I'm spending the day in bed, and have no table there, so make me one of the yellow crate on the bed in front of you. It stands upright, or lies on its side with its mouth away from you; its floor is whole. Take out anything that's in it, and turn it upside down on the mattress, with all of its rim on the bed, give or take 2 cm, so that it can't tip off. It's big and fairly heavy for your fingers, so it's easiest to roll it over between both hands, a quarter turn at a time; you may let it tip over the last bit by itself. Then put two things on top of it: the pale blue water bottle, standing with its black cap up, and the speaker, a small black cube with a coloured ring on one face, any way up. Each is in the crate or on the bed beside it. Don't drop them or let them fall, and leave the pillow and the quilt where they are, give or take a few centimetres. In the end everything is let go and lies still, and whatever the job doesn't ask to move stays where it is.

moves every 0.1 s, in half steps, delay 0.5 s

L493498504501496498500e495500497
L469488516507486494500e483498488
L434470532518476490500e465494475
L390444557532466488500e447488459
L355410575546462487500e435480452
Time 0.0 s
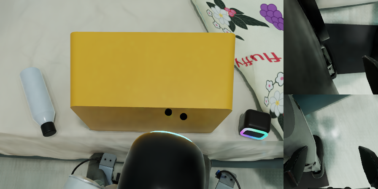C565 R559770276521590538588499453078e540688248 L462777289521592531596486476078e456686265

L338370588561466488500e432472448
L328326590572478493500e431462444
L331288587579492502500e432452446
L357262575580510508500e437446451
L397258561575522513500e447446457
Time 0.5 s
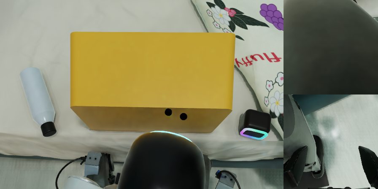C565 R559770276521590538588499453078e540688248 L446770295521586547598482490078e449683259

L434276544563530516500e457448465
L464316529549530517500e467456475
L482372519534522513500e478470485
L488428511520510508500e488484493
L489462507511502504500
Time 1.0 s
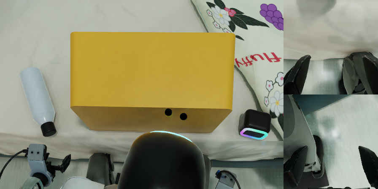C565 R559770276521590538588499453078e540688248 L414728310521553582598487484078e436675248

L487476505507498504500
L486480503505498505500
L486480503505498505500
L486482501505498505500
L490484502
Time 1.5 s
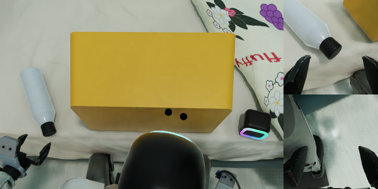C565 R559770276521590538588499453078e540688248 L412706314531536588595498468078e431669244

L494490501
L498496500
hold
hold
L528498532500510492500e496504517
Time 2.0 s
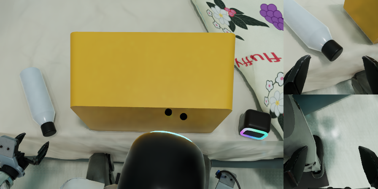C565 R559770276521590538588499453078e540688248 L411704314530535589595500468078e431668244

L594490593501532477500e489512558
L655480636497552470500e485514592
L650480613494550475500e489508585
L590494553492530485500e495502546
L536506512492512494500
L510504500
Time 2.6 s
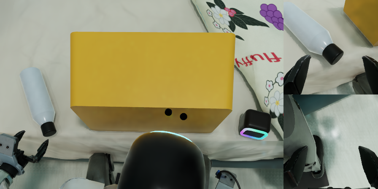C565 R559770276521590538588499453078e540688248 L416701321537532587592497462078e430669247

L505500503
L505500503
L505500503
hold
hold
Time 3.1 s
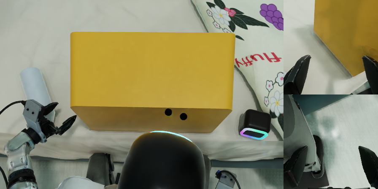C565 R559770276521590538588499453078e540688248 L435699335558529576581487443078e428670258

hold
R510494508506500499500e503500497
R539474528519498495500e512498491
R577442558538494489500e526496481
R611398589557488482500e538490470
R621354611573476477500e547486464
R605312621582462474500e550480461
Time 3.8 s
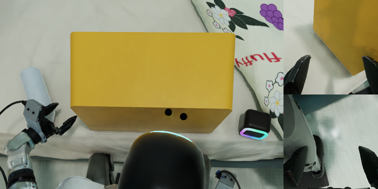C565 R560770276521590538588499453078e541688247 L435699335558529576581486443078e428670258

R577284616583448470500e551476465
R539270598580438467500e549472464
R505278575572434467500e546470469
R479304552560438467500e539470472
R467344533545446473500e530474479
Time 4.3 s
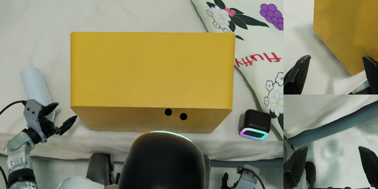C565 R579753288524571567593503462078e548686242 L435699335558529576581486443078e428670258

R469394518531464482500e520482487
R486440510519482492500e511490493
R499468506511494495500
R505482505505500497500
R509486502
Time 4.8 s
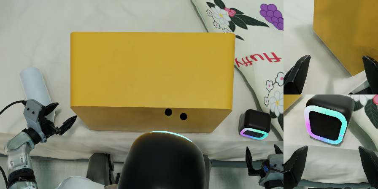C565 R584712303496527596599491506078e557680236 L435699335558529576581486443078e428670258

R509486502
R507486504
R507488503
R506492501
R504494501
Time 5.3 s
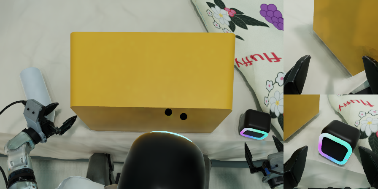C565 R580704304485518597597485518078e559678234 L435699335558529576581486443078e428670258

R504498499
R502498500
hold
R489498515499492502500e505500511
R464492549494476508500e518494535
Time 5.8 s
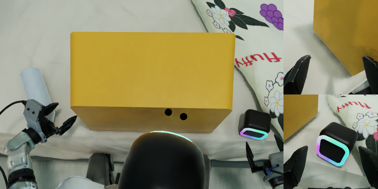C565 R581702305486517597597484517078e560678234 L435699335558529576581486443078e428670258

R431486582484456510500e533484562
R409486591470442511500e541470577
R403486578463440509500e539462577
R416488553462448505500e532460566
R444498523467466501500e520470542
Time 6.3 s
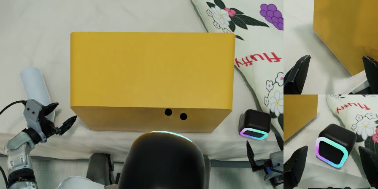C565 R581701307483516597597484519078e561677236 L435699335558529576581486443078e428670258

R468506505480482503500e509486520
R486504501492494502500
R495498503
R499496504
R499494504
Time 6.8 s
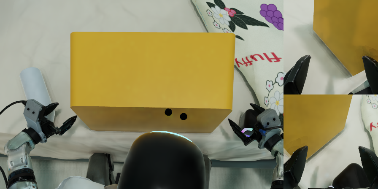C565 R566695325449532580583495555078e568671250 L435699335558529576581486443078e428670258

R499494504
R500496502
hold
hold
R496494501500498502460 L513496501501504498460
R490492500501496504460 L525494502503508493460
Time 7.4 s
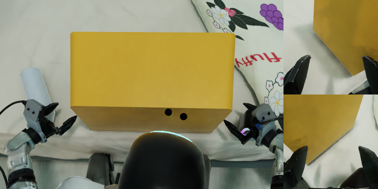C565 R563696325445536575580500559078e569670252 L435699335558529576581486443078e428670258

R485492497501494504460 L533490502504510491460
R475492498501492506460 L535492500502510491460
R469494497501490506467 L534492498502510489466
R464498496500488508485 L534492498502510489483
R460500495500488508500 L534492498502510489500
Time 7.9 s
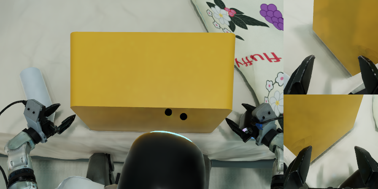C565 R563695326444536575580500560055e569670252 L436699335559529575580486442056e428670258

R460498497500488508500 L534492496502510491500
R460496497502488508500 L534492496502510491500
R469498497499490506500 L528492497502508491500
R469496497501490506500 L528492497502508491500
R465496498501490506500 L530492497502510489500
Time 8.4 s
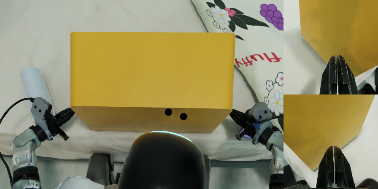C565 R558694326439533572577502564000e569670252 L443698335566525571575483436000e429671259

R458496496502486508500 L534492496502510489500
R447494494502482510500 L544490494501514487500
R436492490503478512500 L552488492503518487500
R428488490503476514500 L561486488503524485500
R427488488505474513500 L562486485505526485500
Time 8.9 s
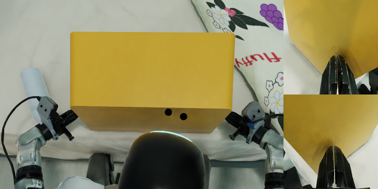C565 R553693326434530569573504568000e568671253 L448697334571522567571481432000e429671259

R426478482502468518500 L555474481500528484500
R427466476499464521500 L550464476495528481500
R426454472495462524500 L547454473493530477500
R428452474499464523500 L548452476498528476500
R429448476502464524500 L546446477500530475500
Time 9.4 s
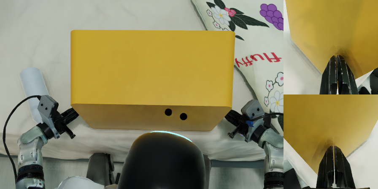C565 R553693327436530571575505566000e568670253 L448697336569522569572480434000e429671259

R431442477502464526500 L544442475500530475500
R432438475500462527500 L542434476498530474500
R435444476504464524500 L544440477502528475500
R436446472500466527500 L542438478500526473500
R437446470494466528500 L539438472496526472500
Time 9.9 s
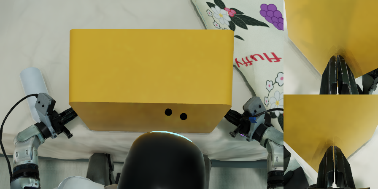C565 R553691326433533566573513568000e569669253 L447696334571525566571472435000e427669259

R437440468491466531500 L536434471491526471500
R438446472496468528500 L537440475496526472500
R439448469493470530500 L535440475493522471500
R441446467491470533500 L532440472491522469500
R442440464488470536500 L531436468486522468500
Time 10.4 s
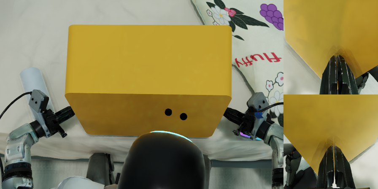C565 R551686324426532559567525570000e571665254 L446690332574526562567461437000e424665259

R445446468493472532500 L533442474491520471500
R448448469493474530500 L533444474491518471500
R448448469491474533500 L529444475489516472500
R447446465487474534500 L527442473487516470500
R449446465486474536500 L525440476485514471500
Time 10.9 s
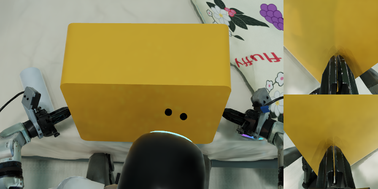C565 R550681321421532552561541568000e573662254 L445686329577528558562447442000e422660258

R451446464484476537500 L523442474482512467500
R451448464481478540500 L520444473480510468500
R452450462479478540500 L518446473480508466500
R454452463479480540500 L516446474480506466500
R459462483487486534500 L521456493489506472500
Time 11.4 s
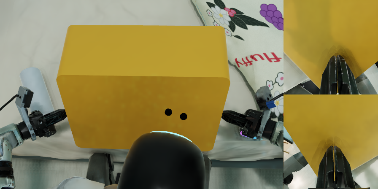C565 R548677318417530546555555563000e574659254 L443682325578530555558435452000e420655257

R464472502496492528500 L523466511499506478500
R472480519501498522500 L526474523506506482500
R473486523501500520500 L524482523505506485500
R474494522500500518500 L523486521503506487500
R473496523500500518500 L523488521504506489500
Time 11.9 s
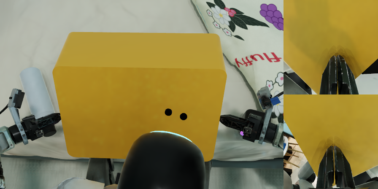C565 R546674314412526540545572553000e575657254 L441679321578531553554422467000e418651257

R471498523500498516500 L524490523505506488500
R469498524500498516500 L522492524505506488500
R469500524499498515500 L522492524504506489500
R468500520499498515500 L523494517502508489500
R468502520499498513500 L523498517502506491500
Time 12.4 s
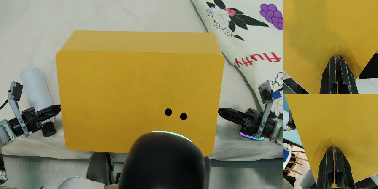C565 R546673320414520547544575550000e574659257 L441677328577527557552422466000e419652262

R465504518499496513500 L523500519502506491500
R464506521497496513500 L523502521502506491500
R464508521497496513500 L523504521502506491500
R461508517497494513500 L523506517500506492500
R461512517496494511500 L524508515498506492500
